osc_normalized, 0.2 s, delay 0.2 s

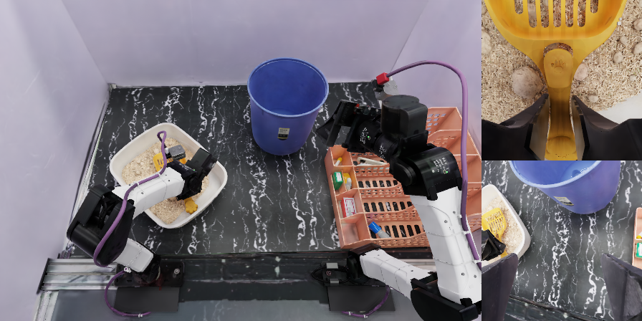R 251 -194 375, 82 31 -48, 13 -92 -38, 86. L 255 221 46, 47 36 -81, 47 -87 -12, 21. Camera -182 27 972, 51 1 -86, 0 -100 -1

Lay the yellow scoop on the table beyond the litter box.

[0.000, 0.000, 0.000, 0.000, 0.000, 0.000, -1.00, 0.328, 0.034, 0.058, -0.028, -0.033, 0.083, 1.00]
